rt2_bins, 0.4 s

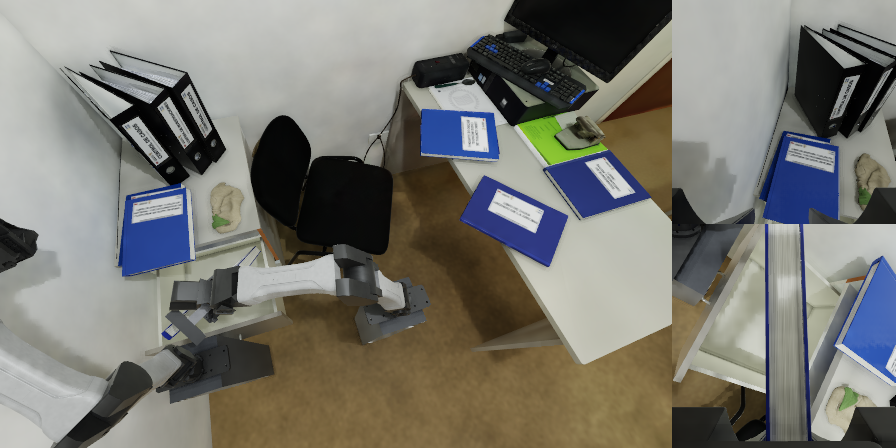R 170 146 139, 32 41 -86, 75 44 49, 27. L 267 424 405, 87 17 -47, 20 -98 1, 46. Camera -92 -87 906, 41 -12 -91, -29 -96 0

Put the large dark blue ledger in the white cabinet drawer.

0 140 146 96 127 130 128 255 128 128 128 128 128 128 96
